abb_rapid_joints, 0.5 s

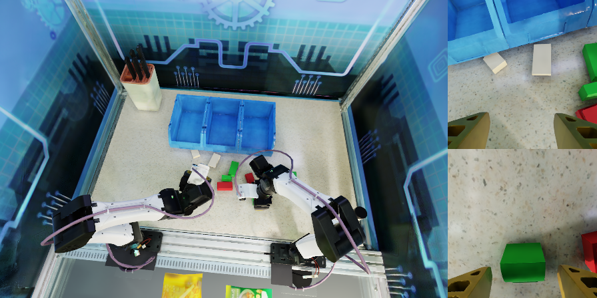R joints 34 88 48 -47 -9 -64, 193 -147 36, -5 16 -99, 99 13 -3, 53. L joints -63 76 38 -15 -43 -31, 238 87 116, 81 -8 -58, -21 -96 -17, 47. Camera -84 -30 980, 46 3 -89, 9 -100 1
T_ROB_R: MoveAbsJ [33.6,87.9,48.5,-47.5,-8.7,-63.5], vmax, fine, tool0;
T_ROB_R: g_MoveTo 53.2;
T_ROB_L: MoveAbsJ [-63.3,76.0,37.9,-14.6,-43.2,-31.2], vmax, fine, tool0;
T_ROB_L: g_MoveTo 47.4;

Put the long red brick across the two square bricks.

T_ROB_R: MoveAbsJ [34.0,94.1,64.0,-57.0,-2.7,-18.7], vmax, fine, tool0;
T_ROB_R: g_MoveTo 53.6;
T_ROB_L: g_MoveTo 48.1;
